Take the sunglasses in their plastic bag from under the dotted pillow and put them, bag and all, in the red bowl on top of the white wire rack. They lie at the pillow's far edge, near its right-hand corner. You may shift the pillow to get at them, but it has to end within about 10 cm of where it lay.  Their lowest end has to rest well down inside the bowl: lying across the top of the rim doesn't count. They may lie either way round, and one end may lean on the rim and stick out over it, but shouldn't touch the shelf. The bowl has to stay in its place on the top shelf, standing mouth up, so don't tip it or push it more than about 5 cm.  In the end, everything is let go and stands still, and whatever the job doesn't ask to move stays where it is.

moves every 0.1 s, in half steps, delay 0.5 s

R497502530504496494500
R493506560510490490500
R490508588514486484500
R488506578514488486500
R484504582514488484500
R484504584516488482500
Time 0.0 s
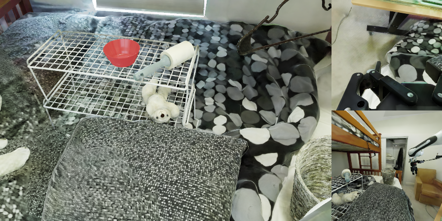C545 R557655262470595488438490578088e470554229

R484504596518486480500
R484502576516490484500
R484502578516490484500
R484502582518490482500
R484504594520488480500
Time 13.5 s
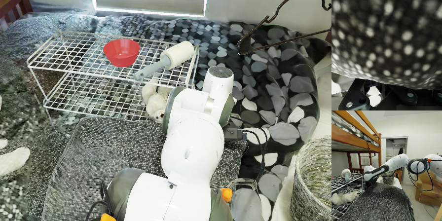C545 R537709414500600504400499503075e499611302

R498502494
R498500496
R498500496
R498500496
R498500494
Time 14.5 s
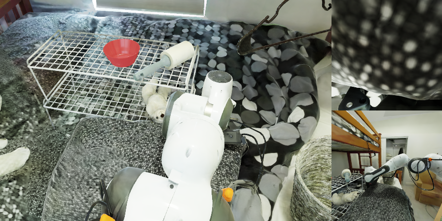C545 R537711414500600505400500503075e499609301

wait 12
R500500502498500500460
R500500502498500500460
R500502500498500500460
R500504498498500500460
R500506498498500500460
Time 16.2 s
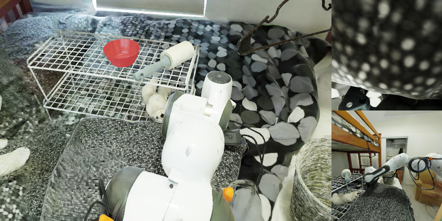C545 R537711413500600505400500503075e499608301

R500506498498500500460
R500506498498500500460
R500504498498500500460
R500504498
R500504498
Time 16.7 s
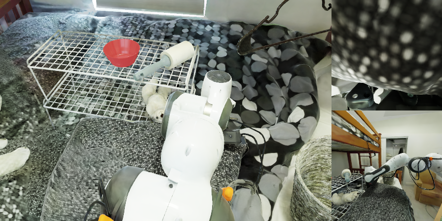C545 R537710414501600506400501503045e499608301

R500504498
R500504498
R500504498
R500504498
R500504498
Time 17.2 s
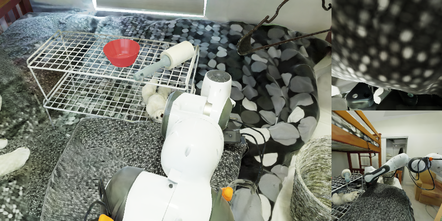C545 R537710414501600505400501503045e499609301

R500504498
R500504498
R500504498
R500504498
R500504498
R504476508504508498490
R508448516510514496490
R509420526514520494490
R513396534520522492490
R513390538534520491490
R509398538544518489490
R505410526552516487490
R502418512554514487490
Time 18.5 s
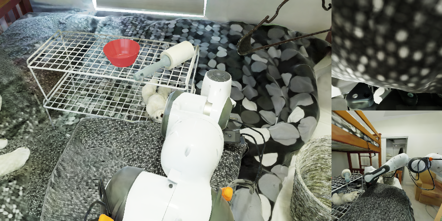C545 R537709414501600506400501508045e498607301

R500414502554512487490
R500406494554510487490
R502388490554508487490
R506374488554504485490
R506364480554504485490
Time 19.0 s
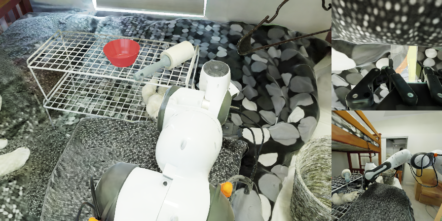C545 R539696424509596527402504519045e497600298

R507358472552502485490
R505346452542502487490
R502334436530502489490
R497368440518502492490
R488366422514502494490
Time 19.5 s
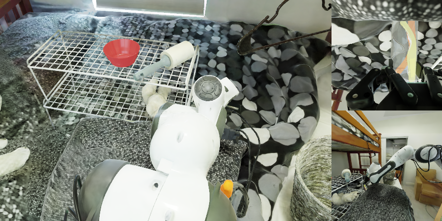C545 R541682430519581556403505524045e495590292

R480366408512502496490
R473368381508502498490
R476396395506502498490
R469402379502502500490
R461408367498502500490
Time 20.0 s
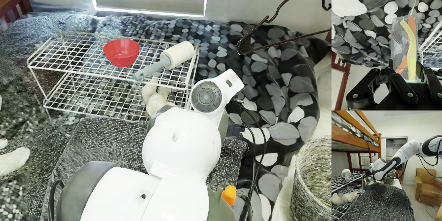C545 R542657427525566571404507527045e492578283

R456404351494502500490
R465426373494500498490
R457420369492500496490
R449418367492500496490
R429404380490498498490
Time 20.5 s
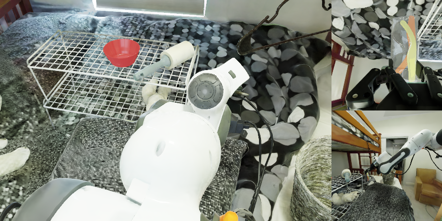C545 R539639415525563573404505528045e487566268

R411390392490498500490
R394388431492498504490
R383394465496498508490
R394418495498498510490
R410434518498498508490
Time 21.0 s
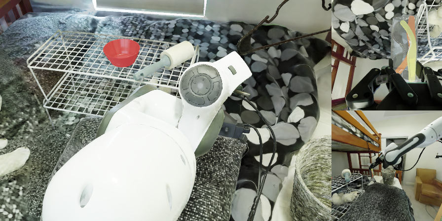C545 R532624398524566571404504529045e475557251

R429448530498500508490
R455462527
R467466527500500504490
R475470525
R477472523500500502490
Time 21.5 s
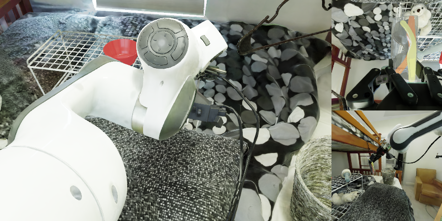C545 R511606394518570569403500526045e463554240

R477474521
R480478518
R484480516500500500490
R488482512
R490484510
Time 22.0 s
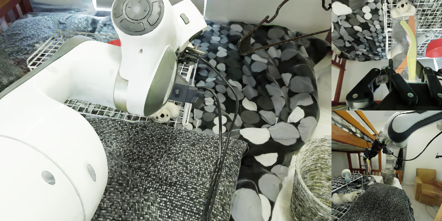C545 R503601399515572568403496525045e463555241

R490484510
R488484510500500500490
R490486506
R496488504
R500490500
